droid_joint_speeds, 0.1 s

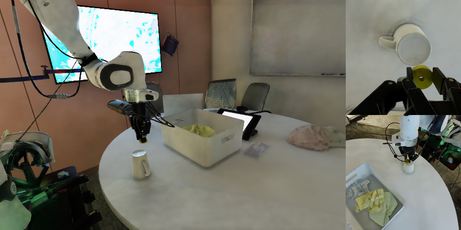R joints 3 3 8 -144 3 149 -1, 457 94 166, 0 3 -100, -15 99 3, 35. Camera 225 -549 473, 50 81 -30, 84 -54 -6

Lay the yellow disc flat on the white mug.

[0.00, 0.00, 0.00, -0.01, 0.00, 0.01, 0.01, 1.00]
